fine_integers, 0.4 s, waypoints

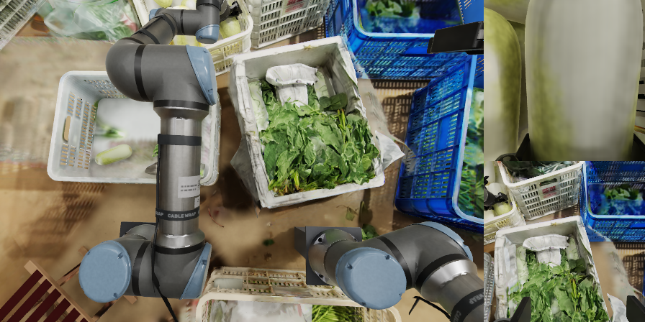R 382 -324 792, 47 2 -88, 2 -100 -1, 87. L 895 77 178, 30 -15 -94, 35 -90 26, 84. Camera 150 -14 1129, 16 2 -99, 2 -100 -1
38162,-32391,79180,-30320,-206,-7626,8737,89492,7657,17815,28452,5781,3942,8431

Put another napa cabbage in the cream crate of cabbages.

38163,-32389,79186,-30319,-207,-7628,8746,89551,7661,15642,28440,5759,3970,5960
